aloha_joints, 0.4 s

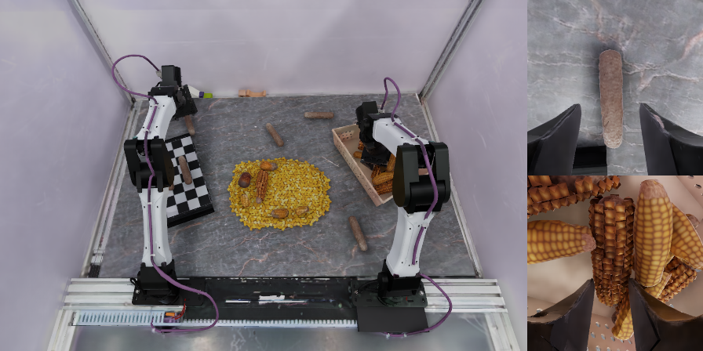R joints 4 119 86 -49 28 28, 392 -336 43, 17 -45 -88, -46 -82 33, 32. L joints 1 149 137 -42 -7 -17, 615 331 61, 58 14 -80, 34 -94 8, 51. Camera -153 0 959, 49 4 -87, 1 -100 -4
[0.024, 2.598, 2.397, -0.737, -0.129, -0.305, 0.61, 0.075, 2.076, 1.499, -0.852, 0.485, 0.494, 0.38]

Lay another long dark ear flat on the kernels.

[0.024, 2.598, 2.397, -0.737, -0.129, -0.305, 0.61, 0.066, 2.032, 1.671, -1.079, 0.423, 0.476, 0.22]
